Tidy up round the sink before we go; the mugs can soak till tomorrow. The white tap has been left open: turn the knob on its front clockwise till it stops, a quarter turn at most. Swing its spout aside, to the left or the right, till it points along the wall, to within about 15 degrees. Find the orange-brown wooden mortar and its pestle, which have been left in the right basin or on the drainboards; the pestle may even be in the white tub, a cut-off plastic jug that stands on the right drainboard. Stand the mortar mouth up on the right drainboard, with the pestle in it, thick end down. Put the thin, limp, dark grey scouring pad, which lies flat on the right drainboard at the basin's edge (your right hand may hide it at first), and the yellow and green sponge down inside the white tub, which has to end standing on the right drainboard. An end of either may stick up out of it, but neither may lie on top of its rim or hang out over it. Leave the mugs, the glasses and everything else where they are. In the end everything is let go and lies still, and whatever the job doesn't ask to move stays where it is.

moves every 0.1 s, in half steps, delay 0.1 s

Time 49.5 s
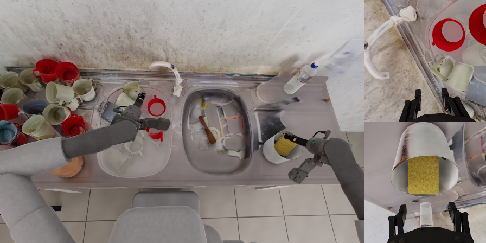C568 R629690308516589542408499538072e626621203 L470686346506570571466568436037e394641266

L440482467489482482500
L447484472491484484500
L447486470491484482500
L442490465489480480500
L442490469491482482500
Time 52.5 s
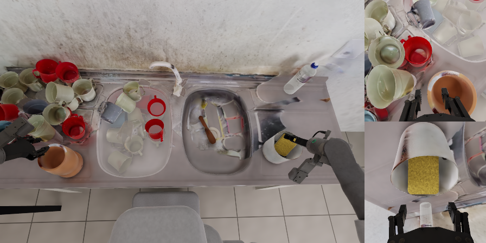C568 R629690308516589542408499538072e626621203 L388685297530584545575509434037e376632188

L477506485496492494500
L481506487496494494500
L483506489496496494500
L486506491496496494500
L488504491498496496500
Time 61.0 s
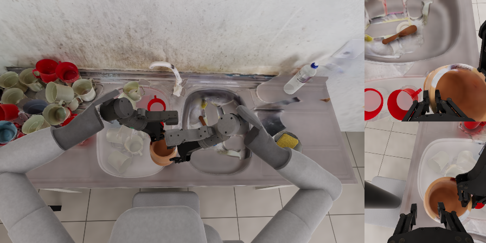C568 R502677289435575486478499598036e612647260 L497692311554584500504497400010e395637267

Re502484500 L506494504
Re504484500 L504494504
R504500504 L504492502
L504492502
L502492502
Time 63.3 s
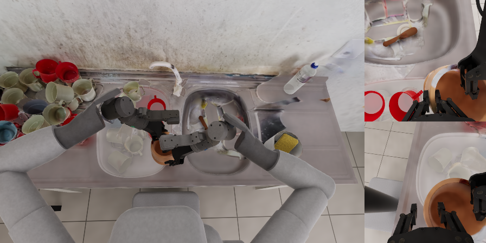C568 R497691289434574486478500598036e610651260 L498691311554584500503498400010e396636268

R494514496
R494510498
R496506498500500500464
R498502500502500500464
R500502498500500500477
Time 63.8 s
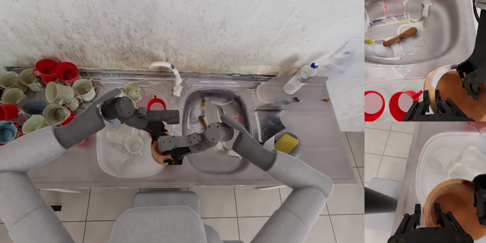C568 R496694289434574486479500598020e610652260 L498691311554584500503498400010e396636268

R500502496500498500485
R500500496500498500485
R500500496500498500485
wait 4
L500500500500500500523
L498498500500500500523
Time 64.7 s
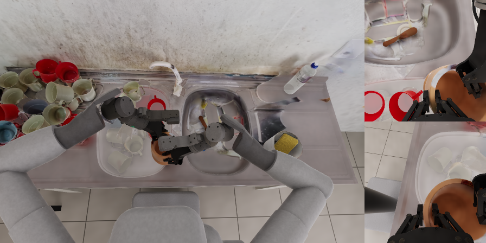C568 R497694289435574486478500598016e610652260 L498691311554584500503498400012e396636268

L496498500500500500518
R498496506 L496500498
R498496506 L494500500
R498496504 L494500500
R498498504 L478476501
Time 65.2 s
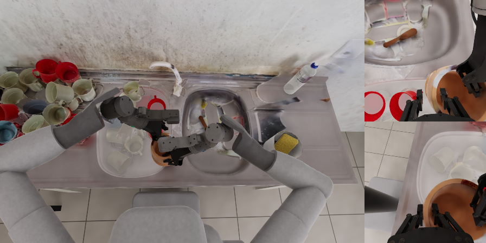C568 R497694288435574485478500597016e610653260 L498690311555584499502498400032e396635267

L464452502e481462481
L468460505e485466483
R527488511500508500490 L474466503
R553478520500512500490 L472462499
R567476525500514500490 L468452504
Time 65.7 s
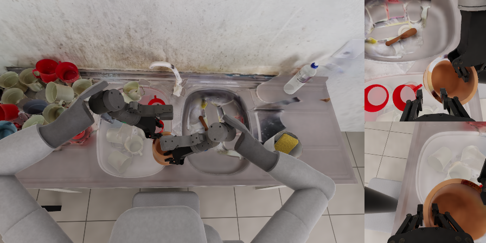C568 R500692290434574487481500598016e611652258 L492680311555584499502498400032e393630264

R541484512500508500490 L478470505
R541486512500510500490 L480470505
R555482515500512500490 L476460501
R565482523502516498490 L472452505
R565486523500516498490 L482474505e495470486
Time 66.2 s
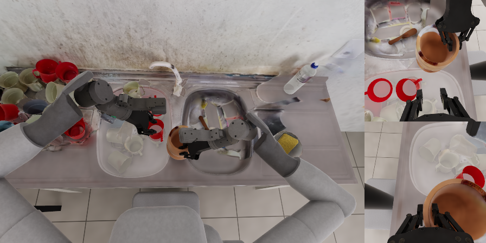C568 R513687295433574494491500600016e619647248 L487669311555584499501498400032e391625261

R567490523500516500490 L490494504e500474490
R569492527500518500490 L492504502
R571498529498518500490 L494504502
R571502529498518500490 L496504500
R571506529500520498490 L496504500
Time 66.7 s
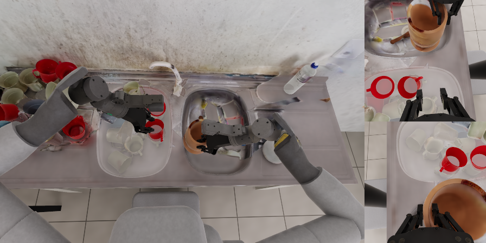C568 R530685301433574504505499600016e624642237 L486667311555584500502498400032e391621259

R569506529500520500490 L498504500e502484496
R569508529498520500490 Le502482496
R567510529498518500490
R565510529500518500490
R567512529498520500490
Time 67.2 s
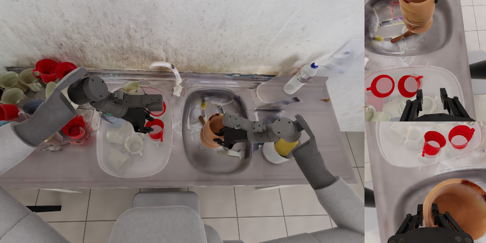C568 R546686309434574515521499598016e627639228 L485667311554584500503498400032e391619259

R571514529498522498490
R547512518498514498490
R545512518498514500490 Le504484496
R557512525498518500490 Le504484496
R574516533500522498490
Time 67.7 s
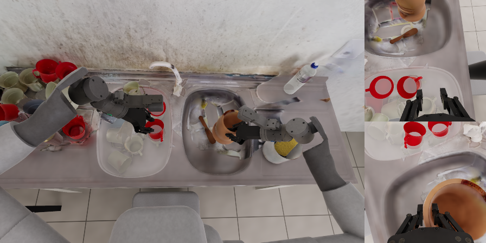C568 R560688315437574524536500593016e628637224 L485667311555584499503498400032e391618258

R547512520500514500490
R545510518498514500490
R557510523498518500490
R572512531498522500490
R572512531498522500490
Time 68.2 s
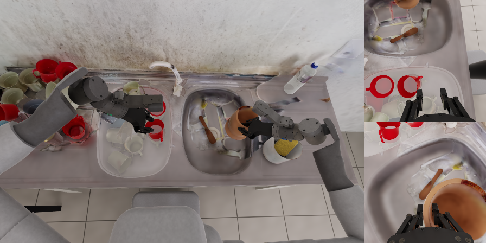C568 R574690322442574534550499587016e628636221 L485668311554584499503498400032e391617258

R570510533500522500490
R570508531500524500490 Le502488498
R543508516498514500490 Le504486498
R545506516498514500490
R555506525498518500490
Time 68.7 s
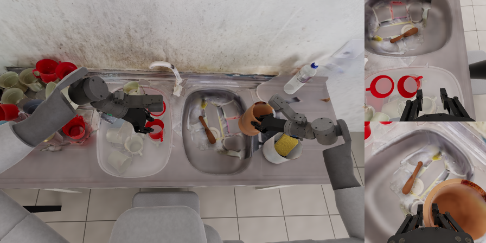C568 R588691329448573543563500577016e628636221 L485667311554584500503498400032e391616258

R572506533498524498490
R545504522500514500490
R543500522500514500490
R553500528500518500490
R564498533500522500490
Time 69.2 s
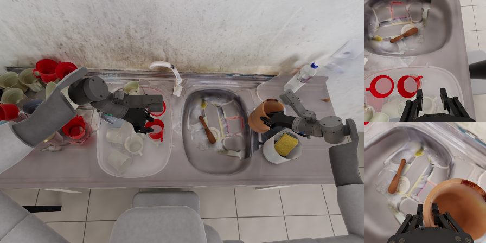C568 R602692336455574550574500567016e628637223 L485668311554584499503498400032e391615258

R543498522500514500490
R533498516500510500490
R533498516500512500490
R535498516500512500490
R527498513500508500490 Le504488498
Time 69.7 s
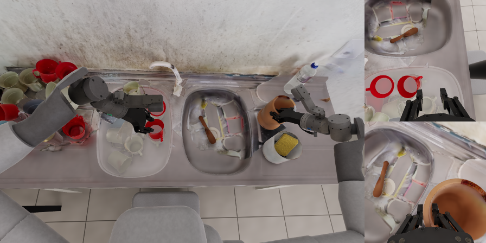C568 R612692341462574555582500557016e627638225 L485667311554584499503498400032e391615258

R521500511500506500490 Le504488498
R518500509500506500490e498512504
R516500507e498512502
R514504503500504500490
R514504503498506500490
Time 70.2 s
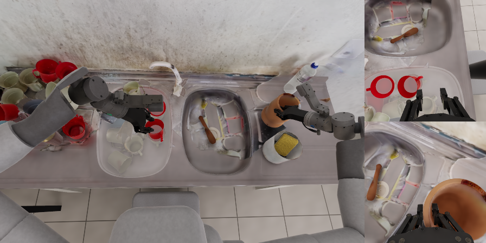C568 R617692344464574557585500553016e627640227 L485667311554584500503498400032e392614257

R514500505
R512500503
R506498502
hold
hold
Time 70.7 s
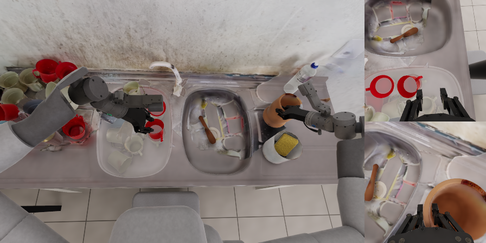C568 R619692345465574557586500551016e627640228 L485667311554584499503498400032e392614257

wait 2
R502516502502502500490
R502530502
R500538498500500502490
R498524498
R500520498
R500518500
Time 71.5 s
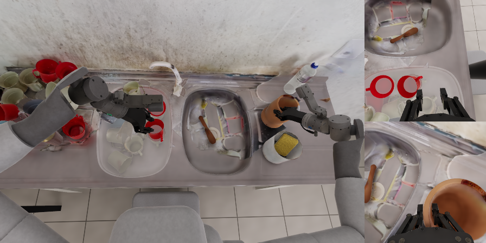C568 R619697345465573559586500551016e627641228 L485667311554584499503498400032e392614257

R500522498
R500520500
R500514498
R500514498
R500516498
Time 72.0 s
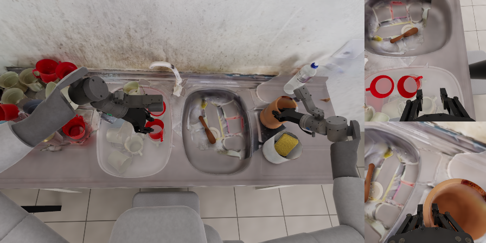C568 R619700346465573559586500551016e627642228 L485667311554584499503498400032e392614257

R500516498
R500510498500500502517
R500506498500500502517
R502506496500500500514
R502510496
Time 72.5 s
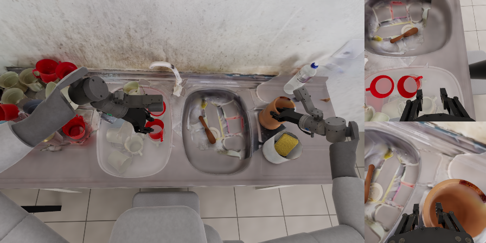C568 R619701346464572560586500551030e627642229 L485667311554584499503498400032e392614257

R502510494
R500508496
R498506498
R498504498
hold
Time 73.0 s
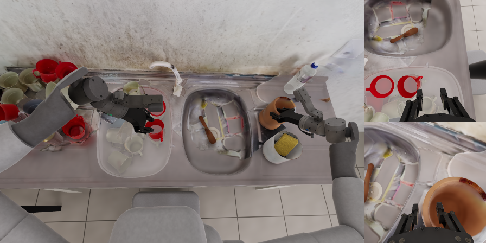C568 R619702346465572560586500551032e627642228 L485667311554584499503498400032e392614257

hold
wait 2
R504452496
R508404490
R490408502502502500500
R466446510498502500500
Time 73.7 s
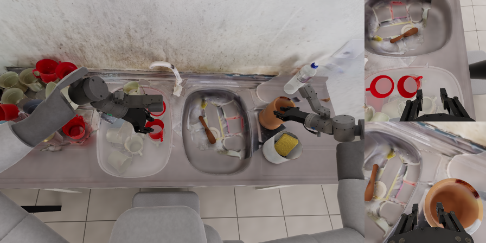C568 R619692344465573559586501550032e627640227 L485667311554584499503498400032e392614257

R445496513
R439522519496500500500
R437542513492500502500
R454530510
R456532508496498500512
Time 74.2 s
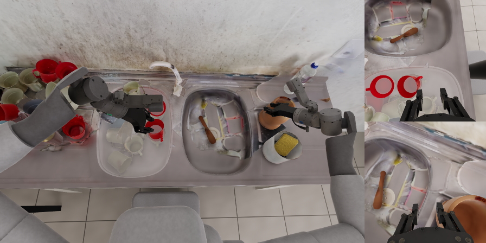C568 R607693347465575556587504549032e626642230 L485667311554584499503498400032e392614257

R448538510494500500512
R434546509492500502508
R454532506494500502500
R454532504494500500500
R448538508492502500500
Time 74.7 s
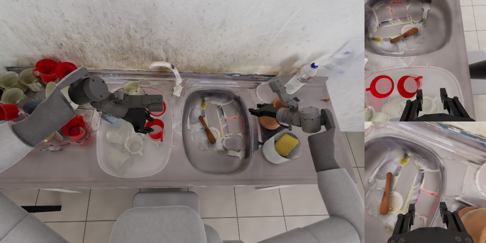C568 R595702350465577553588506548043e625646235 L485667311554584499503498400032e392614257

R434544507492500502500e483538529
R456530506e487530519
R456532502494500502500
R450538502492502502500
R436544503490500502500
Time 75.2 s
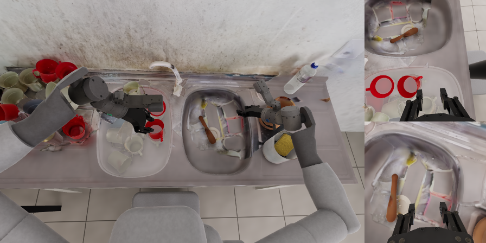C568 R583711351466580549588510546043e621653240 L485667311554584499503498400032e392614257

R456530502494500502500
R458532502492500502500
R456542500490502500500
R440546499490502502500
R460534498492502502500
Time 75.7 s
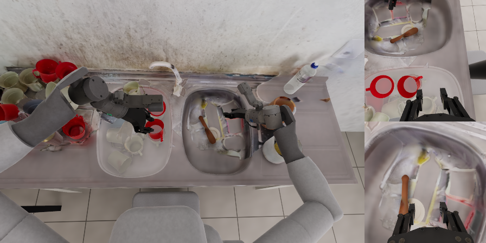C568 R571721351465583543588514545043e617659246 L485667311554584499503498400032e392614257

R460534498490502502500
R456542498488502501500e479512527
R446546495488502503500e475514527
R466530498494502500500
R470526495494502502500
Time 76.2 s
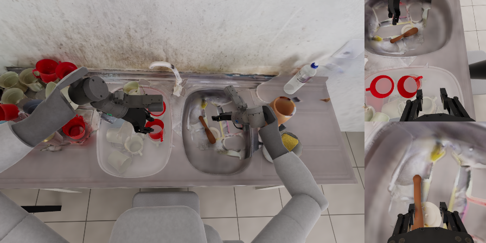C568 R559731350465586536589519541043e611664252 L485667311554584499503498400032e392614257

R472528493492502500500
R474526495492500500500e487500519
R480520497494500502500e493492516
R488514501
R488510501498502500500
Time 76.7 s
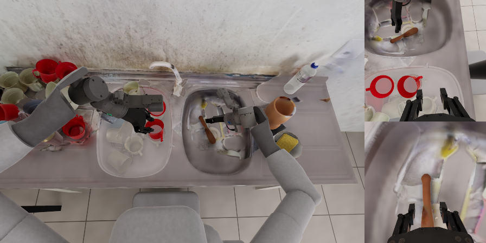C568 R553737349464588532589522540043e608665255 L485667311554584499503498400032e392614257

R488510501
R490510498496502500500e497490512
R490510498e497486514
R496506504498500498500
R498506502
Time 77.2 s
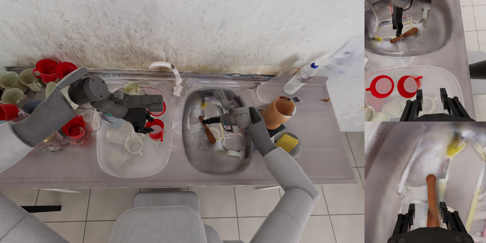C568 R550740348464588530589523538043e607665257 L485667311554584499503498400032e392614257

R496502502
hold
hold
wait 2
R496524508
R493542514
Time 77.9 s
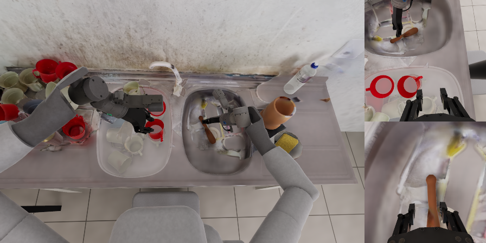C568 R549741349464588530589524538043e606665258 L485667311554584499503498400032e392614257

R492538510
R494532506
R494530506
R494528504
R496518504e494494510
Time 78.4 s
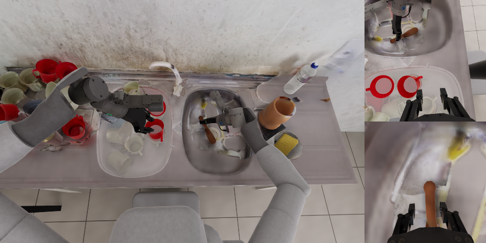C568 R547749351464588530589524538043e602667261 L485667311554584499503498400032e392614257

R498516502e496492508
R500512504
R498512504
R496512504
R496512504
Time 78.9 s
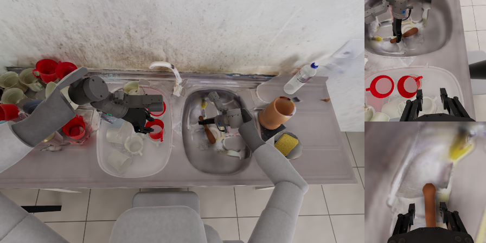C568 R547753352464589529589524538043e600667263 L485667311554584499503498400032e392614257

R496512502
R498508500500498500464
R500504500500498500464
R502500500500500500476
R500498502502500500486
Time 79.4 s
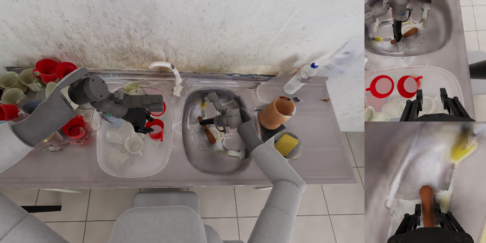C568 R546755352464589529589524539023e599668264 L485667311554584499503498400032e392614257

R500498502500500500486
R500500500500500500486
hold
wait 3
R502462500
R506424500502500500490
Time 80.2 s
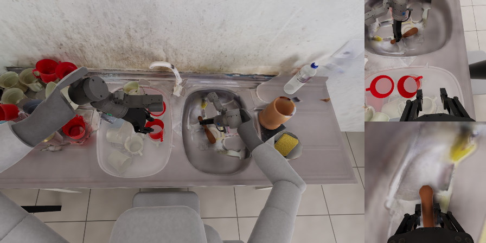C568 R546754352464589529589523538023e600667263 L485667311554584499503498400032e392614257

R528406507514506497490
R552414506524510491490
R570426497527514489490
R574430495529514489490
R576430494529514489490
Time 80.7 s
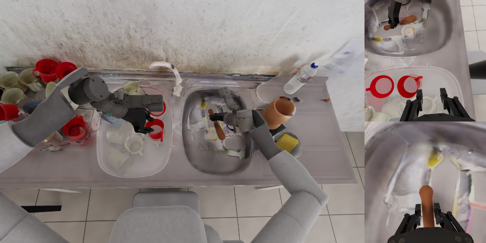C568 R558733353474584547594511533023e612661253 L485667311554584499503498400032e392614257

R574426497529514489490
R572420499527516489490
R572416501527516489490
R570408503527516489490
R570404503527518487490
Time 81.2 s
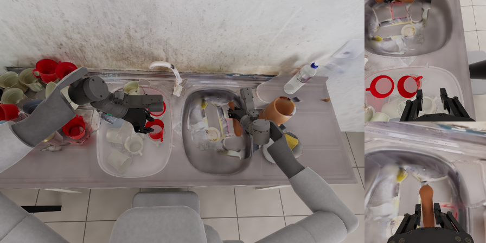C568 R578713354491570571598493520023e622653238 L485667311554584499503498400032e392614257

R566404505527518489490e516474457
R564406505528516491490e514476461
R564412505527518489490
R564414507527518489490
R558416507527518489490
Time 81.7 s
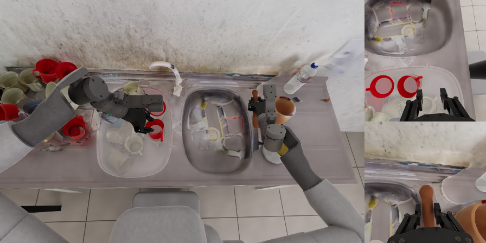C568 R596688356510550586598480500023e626645228 L485667311554584499503498400032e392614257

R560416509529520489490
R555422509529520489490
R554428507529520489490
R550440506530520491490
R550450504530520491490
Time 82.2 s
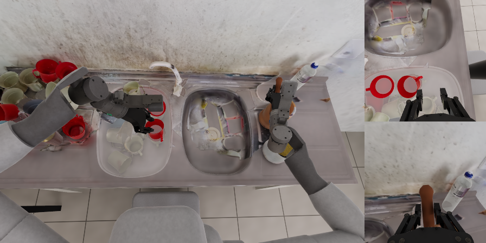C568 R611667358531522592593474475023e627643226 L485667311554584499503498400032e392614257

R546466504530522491490
R546478502528522491490
R536492498526518493490
R532500496522516495490
R524508499516514497490
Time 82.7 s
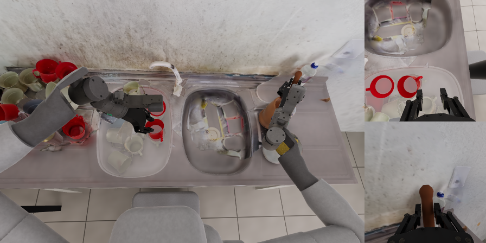C568 R622657358548494587584476452023e626648229 L485667311554584499503498400032e392614257

R514506501508508498490
R512504499506506498490
R516500497510508498490e492528504
R516504499510508498490e490532506
R518506499510508498490
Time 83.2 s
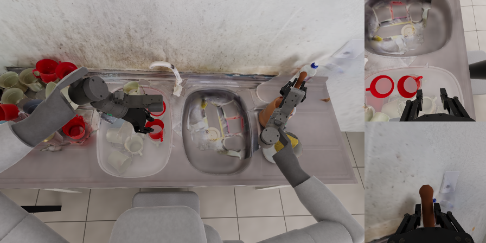C568 R626657358554484582580479443023e624653232 L485667311554584499503498400032e392614257

R518502499510508498490
R514502499508506498490
R506504500
R502506500
R502504500
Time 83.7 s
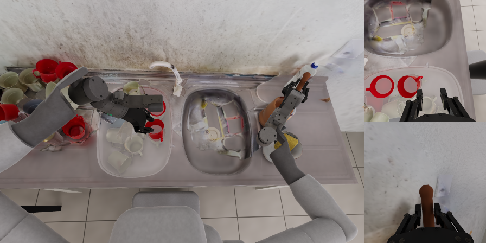C568 R628657358557477579577482439023e622658233 L485667311554584499503498400032e392614257

R502504500
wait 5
R502530496504504502490
R504560492508508504490
R500552496504504504490
R500550500
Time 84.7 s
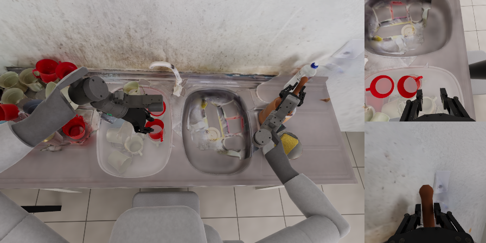C568 R629663357560475576575485436023e620662234 L485667311554584499503498400032e392614257

R502552500e482540497
R500552500e482542495
R504542498
R502534500
R500534500
